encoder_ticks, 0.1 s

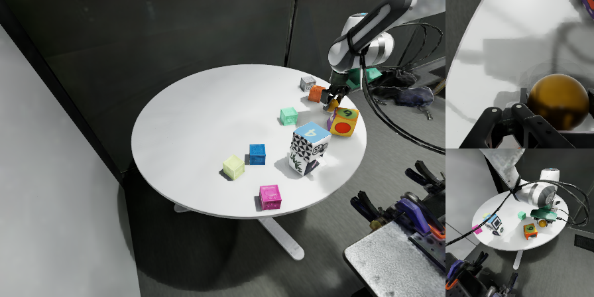R joints -13 59 0 -87 1 146 -16, 666 -157 26, 0 0 -100, -3 100 0, 62. Camera 139 553 602, 66 -24 -71, -42 -90 -8
1895,2719,2048,1057,2056,3707,1871,62

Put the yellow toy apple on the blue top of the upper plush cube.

1898,2720,2046,1056,2054,3712,1874,21
